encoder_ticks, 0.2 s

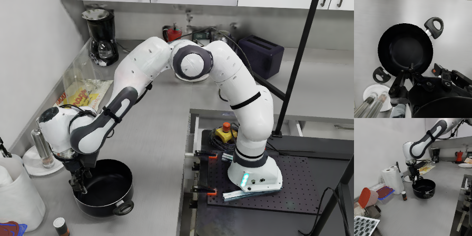R joints -7 38 27 -95 -16 119 23, 610 184 171, -18 0 -98, -7 100 2, 71. Camera 202 880 1108, 7 -76 -64, -100 -10 0
1972,2481,2350,967,1861,3405,2305,71

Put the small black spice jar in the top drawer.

2033,2565,2337,1103,1839,3344,2314,71
